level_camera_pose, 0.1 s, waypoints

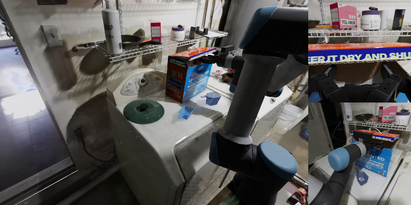R 321 292 937, -61 14 78, 79 0 61, 85. Camera 560, 1 56 83, 100 -2 0
R580573484439514578579500561085

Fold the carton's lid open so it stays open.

R579570486440514579580501560085
